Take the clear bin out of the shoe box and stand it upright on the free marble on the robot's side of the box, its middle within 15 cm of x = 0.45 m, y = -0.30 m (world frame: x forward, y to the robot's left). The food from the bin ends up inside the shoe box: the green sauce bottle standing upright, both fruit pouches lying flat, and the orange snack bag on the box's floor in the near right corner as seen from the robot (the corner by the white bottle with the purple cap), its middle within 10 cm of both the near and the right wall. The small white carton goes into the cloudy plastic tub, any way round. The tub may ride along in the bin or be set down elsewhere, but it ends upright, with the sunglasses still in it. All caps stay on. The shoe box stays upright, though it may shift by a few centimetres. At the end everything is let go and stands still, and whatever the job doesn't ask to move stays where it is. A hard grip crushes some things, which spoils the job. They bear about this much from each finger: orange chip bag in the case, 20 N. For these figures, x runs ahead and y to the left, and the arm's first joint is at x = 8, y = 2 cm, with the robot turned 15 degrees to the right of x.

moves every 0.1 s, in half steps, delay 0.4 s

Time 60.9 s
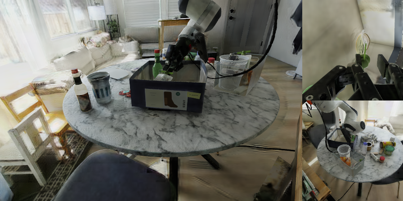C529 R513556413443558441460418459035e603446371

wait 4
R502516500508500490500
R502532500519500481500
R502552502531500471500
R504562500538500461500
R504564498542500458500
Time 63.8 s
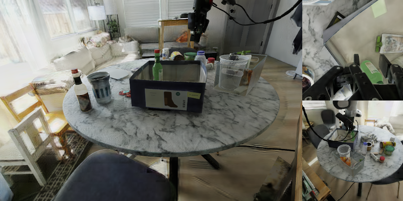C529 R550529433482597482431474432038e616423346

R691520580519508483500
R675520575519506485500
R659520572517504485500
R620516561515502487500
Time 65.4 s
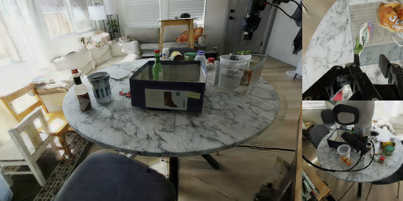C529 R617535456495600496422493438038e628422349

hold
hold
hold
hold
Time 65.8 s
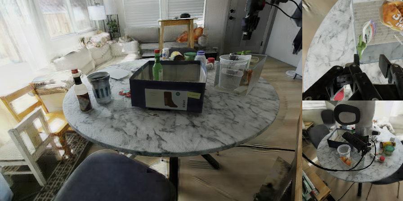C529 R617535458497600497423495437038e627422350

hold
hold
hold
hold
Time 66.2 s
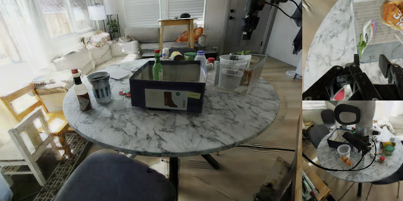C529 R617535458497600497422495437038e627422351

hold
R500520498502500498500
R500542500504502494500
R502558500506502492500
R502570502506502492500
R500564500506502494500
R500554502
R500542500
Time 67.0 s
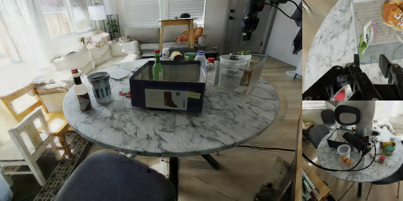C529 R617537459498600497422497438038e627423351

R498536500
R498526500
R496516500
R486510489
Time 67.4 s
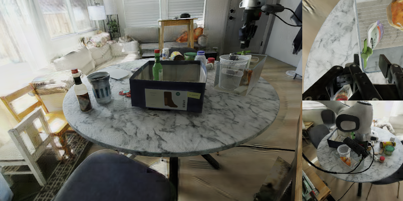C529 R617546459501600498421500438038e624425354

R475506479
R467506471
R461504462
R465508463492514500500
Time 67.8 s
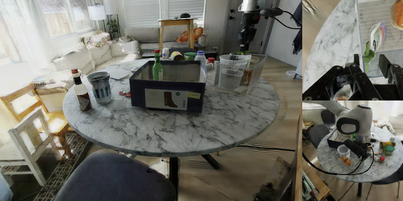C529 R618549459503600498421501438038e623426355

R471510463482528495500
R481512467478532493500
R487514481478532491500
R492512494484522493500
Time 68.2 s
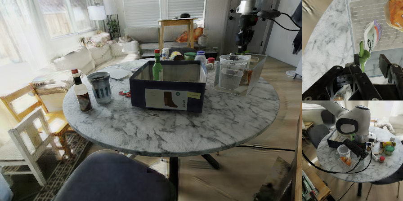C529 R614551456502600498421501439038e622426355

R494510502490512496500
R494508504496506500500
R494504504
R494502502
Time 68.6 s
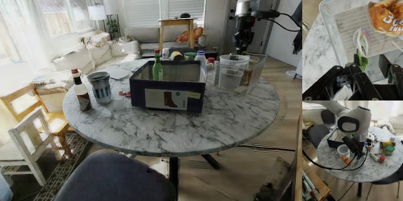C529 R611552451504599487413498452038e621426356

R494500502
R494502502
R494502502
R496502500
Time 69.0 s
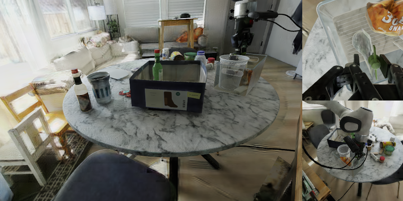C529 R611553451506599485411498454038e619428358

hold
hold
hold
hold
